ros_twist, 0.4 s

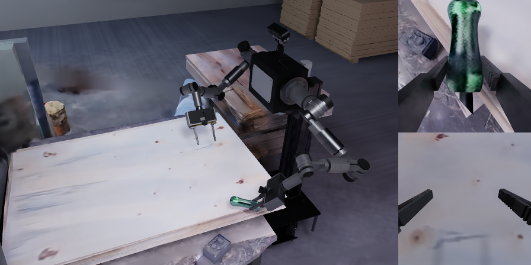R 513 62 210, 0 65 -76, 100 0 0, 92. L 471 545 172, 53 -37 -76, -56 -83 0, 40. Base. Camera 1070 1515 1328, -28 -78 -56, -94 33 0

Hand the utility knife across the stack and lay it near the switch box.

right_twist: {linear: {x: 0.001, y: -0.001, z: -0.001}, angular: {x: 0.00, y: 0.00, z: 0.00}}
right_gripper: {position: 0.092}
left_twist: {linear: {x: -0.027, y: 0.191, z: -0.078}, angular: {x: 0.01, y: 0.03, z: 0.54}}
left_gripper: {position: 0.000}
cmd_vel: {linear: {x: 0.000, y: 0.000}, angular: {z: 0.002}}
